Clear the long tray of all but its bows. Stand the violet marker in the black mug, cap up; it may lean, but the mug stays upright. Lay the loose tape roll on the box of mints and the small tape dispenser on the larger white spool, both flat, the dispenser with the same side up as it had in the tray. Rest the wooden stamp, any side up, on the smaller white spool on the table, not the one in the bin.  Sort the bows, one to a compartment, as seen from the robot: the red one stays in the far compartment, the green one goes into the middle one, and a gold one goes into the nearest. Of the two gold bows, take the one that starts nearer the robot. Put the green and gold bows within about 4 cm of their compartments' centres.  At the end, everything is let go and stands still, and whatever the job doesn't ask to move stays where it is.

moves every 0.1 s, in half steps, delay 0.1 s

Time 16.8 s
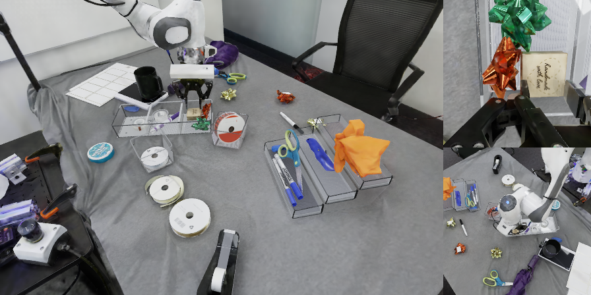C542 R464642461493599492400493499044e390510407

R500506502504500496500
R500504502
R500504502
R498504502
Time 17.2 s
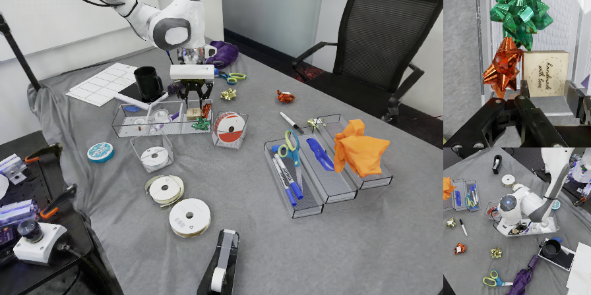C542 R465642462493600493400493499044e390510407

hold
hold
R496496500
R498494500
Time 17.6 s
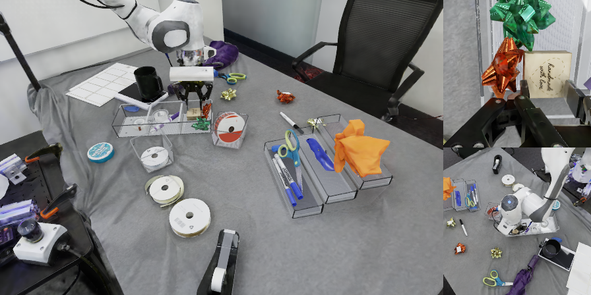C542 R465643462495600494400495499044e390510407

R498494500
R498494500
R498494500
R498496500
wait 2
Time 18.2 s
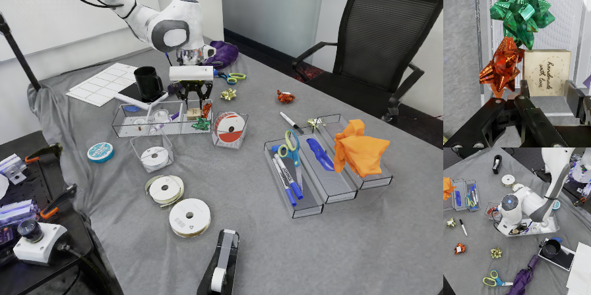C542 R465643462495600494400495499044e390509407

hold
hold
R498502500500502500511
R498502500500502500511
R500504500500502500507
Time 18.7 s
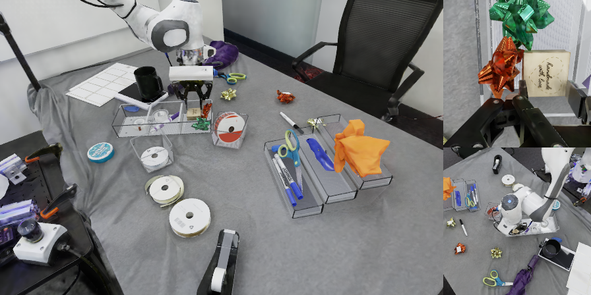C542 R464643462495600494400495499051e390509407

R502506502
R504508502
R504512504
R504514504
R504518504
R504520504
R506522504
R506524506
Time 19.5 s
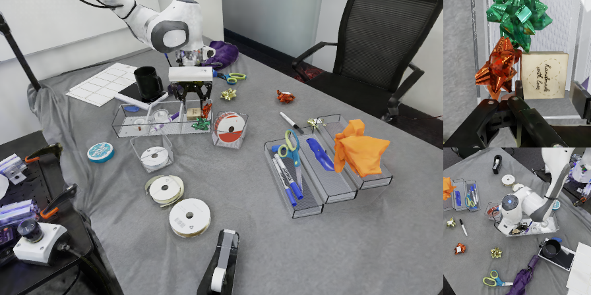C542 R464643461494600494400494499055e390509407

R508524506
R508524506
R508524506
R506524506
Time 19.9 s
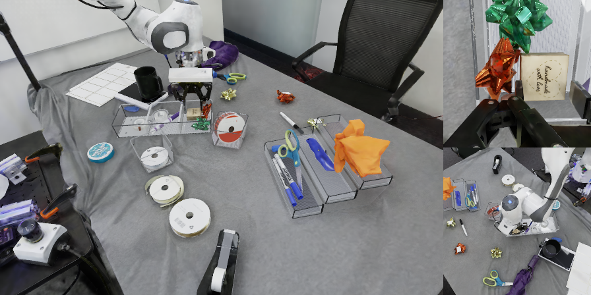C542 R464644461494600494400494499055e390510407

R506522506
R506520506502502500481
R506520506500502500481
R506518506502502500485
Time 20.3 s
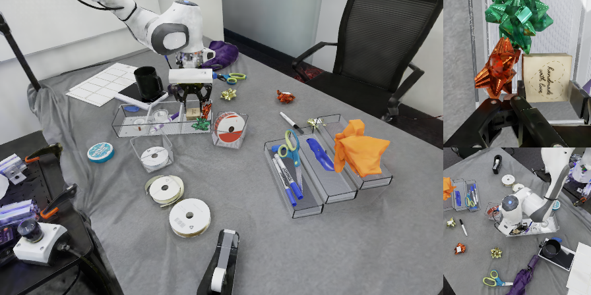C542 R464644461494600494400494499045e391510407

R502520504
R498522504
R498522504
R498522504
R498522504
R498522504
R498522504
R498522504
R498522504
R498522504
R498522504
R498522504
R498522504
R498522504
R502518502
R504514500
R506512500
R508512500
R510510500
R512508500
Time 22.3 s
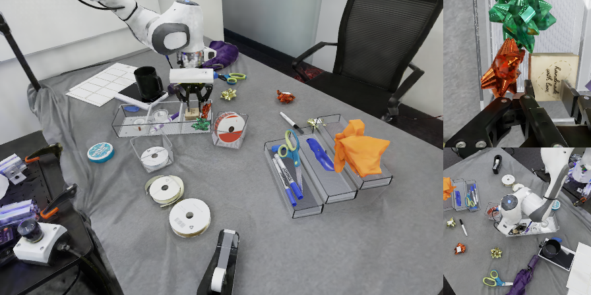C542 R465644461494600495400494500035e391510406

R512506500
R512506500
R512502500
R512500500
R510496500
R510492500
R508490500
R506488500
R504490500498500500511
R502490502498500500511
R498490502498500500519
R496490504498500500511
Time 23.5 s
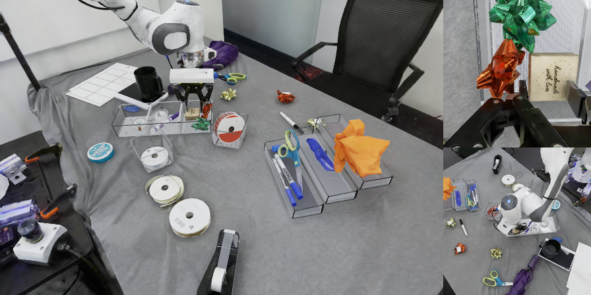C542 R465644461494600495400494500048e391510406

R498490502498500500509
R500490502
R502488500
R502488500
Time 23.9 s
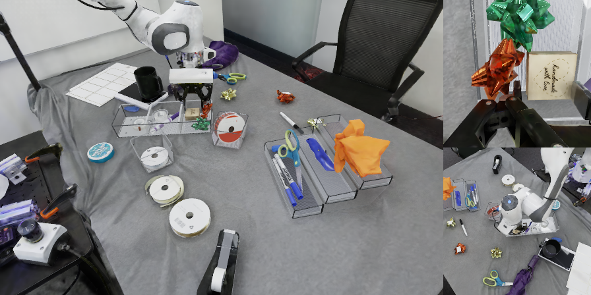C542 R464644462494600495400494500058e391510406

R502488500
R502488500
R502488500
R502490500
R502490498
R500492496
R500496496
R498498496
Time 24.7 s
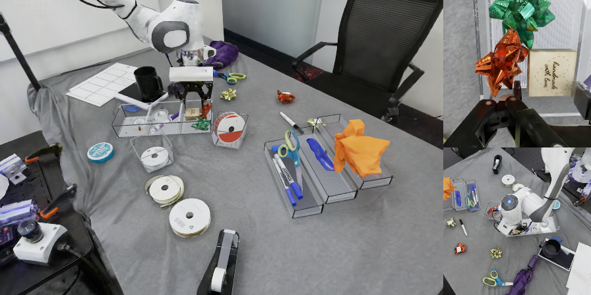C542 R464643462494600495400494500058e390510407

hold
hold
hold
hold
R498492500500498500486
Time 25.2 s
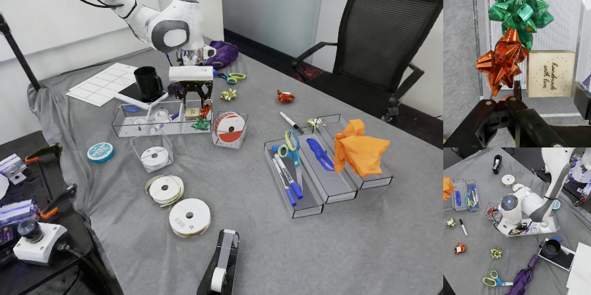C542 R464643462494600494400494500058e390509407

R496484500500498500486
R492472496500498500474
R490464494500498500484
R478464487500498500476
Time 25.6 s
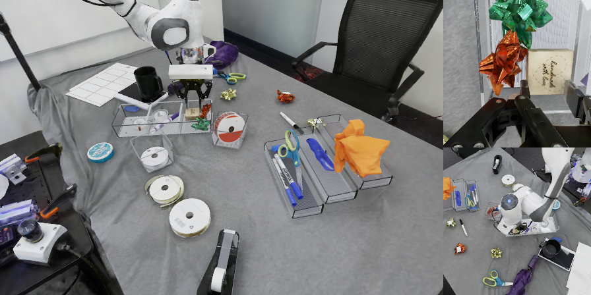C542 R464641462494600494400494500038e390508406

R467468483500498500487
R455478480500498500494
R445484480
R445494482
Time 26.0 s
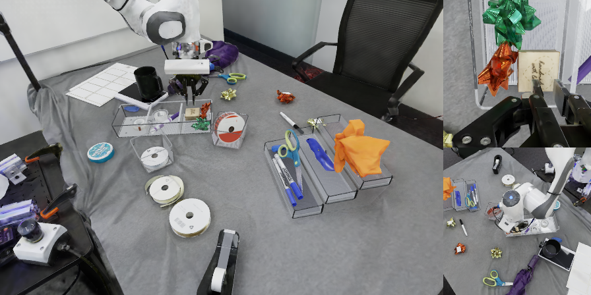C542 R461637461494600494400494500020e387504405

R448500486
R462510491
R472516495504500496500
R482522497504500494500
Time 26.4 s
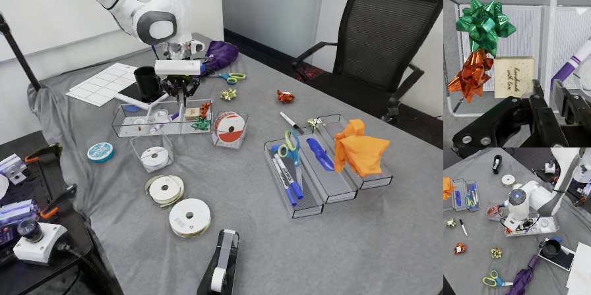C542 R454637459492599492400492500020e385501404

R490526500504500494500
R494526502504500494500
R498526504504500496500
R502522504504500496500
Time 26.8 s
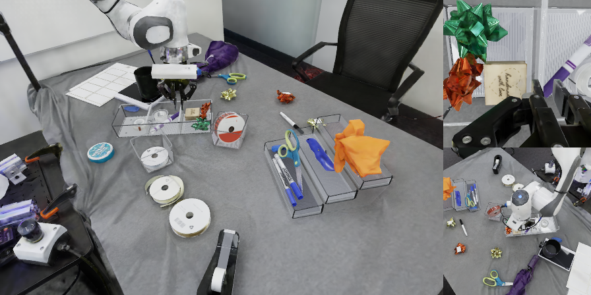C542 R452639458492599492400492500020e384501404

R504524506504500494500
R506528508504500494500
R506530508504498496500
R506530508504498496500
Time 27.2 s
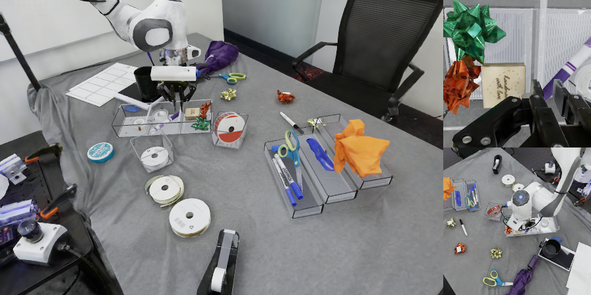C542 R451641458493599492400493500020e384501405

R508526508504498496500
R508524508504498496500
R510522508504498496500
R512520508504498496500
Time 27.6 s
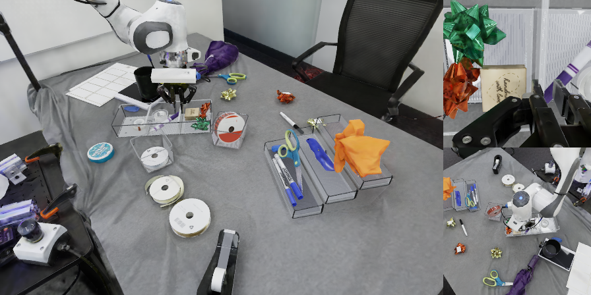C542 R451642457493599492400493500020e385502405

R512518508504498496500
R512518508504498496500
R512518510504498496500
R512518510504498496500
R510516508
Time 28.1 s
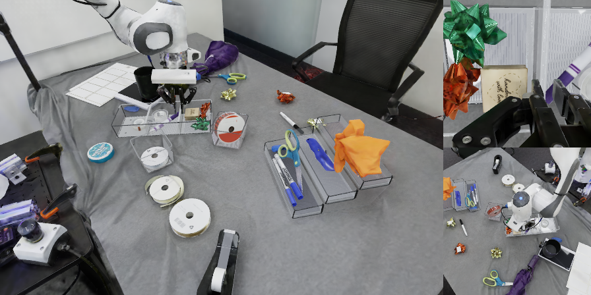C542 R451643458493600493400493500020e385502405

R508510506
R506504506
R504498504
R502496502
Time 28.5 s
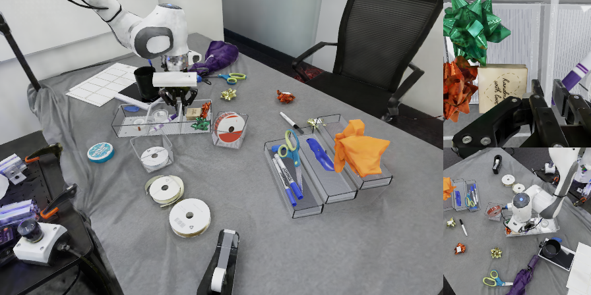C542 R452645458494600494400494500020e386504406

hold
hold
hold
hold
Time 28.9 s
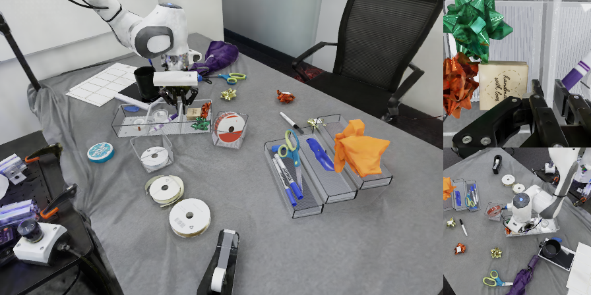C542 R453645459495600494400495500020e386504406

hold
hold
hold
hold
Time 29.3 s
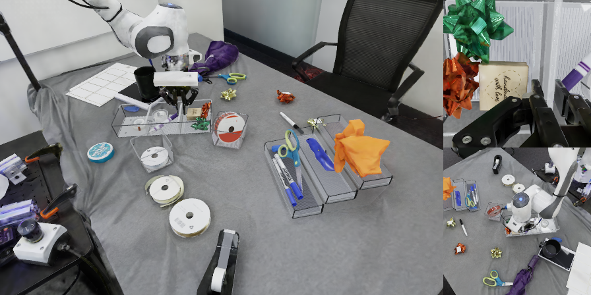C542 R453645459494600494400494499020e386504405

hold
R496494498
R494488500
R492476500
R492466498
R492456496
R492450494
R496450494
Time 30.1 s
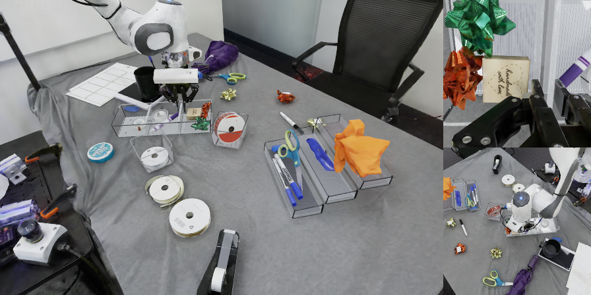C542 R454642460495600495400495499020e385502405

R500454494
R516466497
R530476501
R542490506
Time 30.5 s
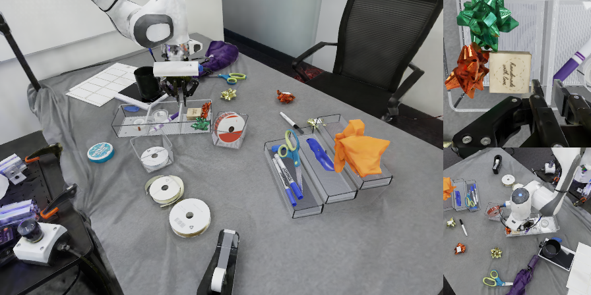C542 R455637460496600495400496499020e384500404

R546500508
R536510509
R530522509498500502520
R524530509498500502520
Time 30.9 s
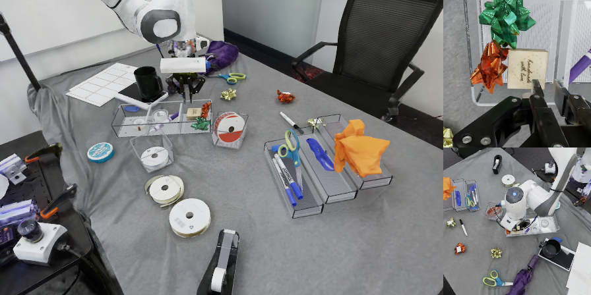C542 R461635461496600496400496499021e386502404

R520530507496498502517
R516528505498498502511
R512526504
R510522502
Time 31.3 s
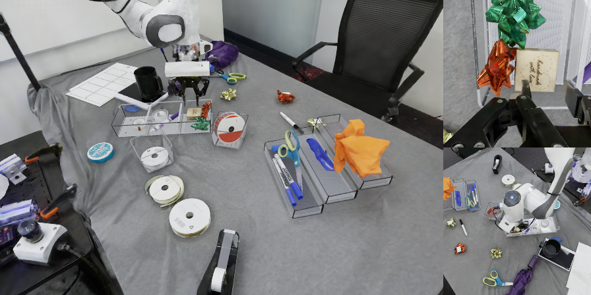C542 R463639461495600495400495499043e388506405

R510520504
R510518504
R508516504498500502507
R508514504498500500507
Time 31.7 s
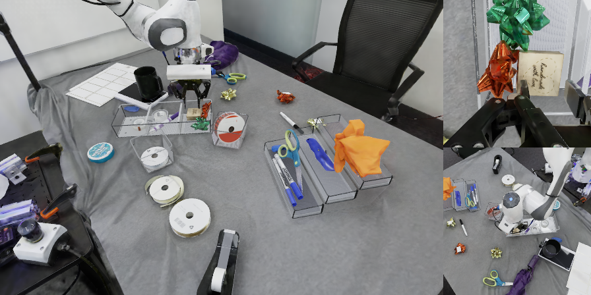C542 R463641461495600495400495499045e389507406

R506512504498500500510
R506510504498500500506
R506508504
R506506504
